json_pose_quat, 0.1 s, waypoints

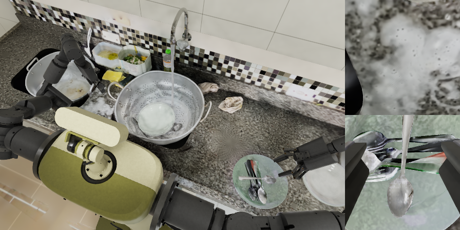R 334 -535 197, -26 49 -83, 88 47 0, 48. L 454 420 110, 8 -5 -100, -30 -96 2, 78. Camera -111 -251 1088, 49 20 -85, 38 -92 0
{"right": {"position": [0.334, -0.535, 0.197], "rotation": [0.246, -0.493, -0.821, -0.149], "gripper": 0.048}, "left": {"position": [0.454, 0.420, 0.110], "rotation": [0.018, 0.988, -0.149, 0.042], "gripper": 0.078}}

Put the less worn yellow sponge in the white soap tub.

{"right": {"position": [0.333, -0.535, 0.194], "rotation": [0.242, -0.494, -0.822, -0.148], "gripper": 0.050}, "left": {"position": [0.492, 0.426, 0.134], "rotation": [0.027, 0.958, -0.274, 0.085]}}
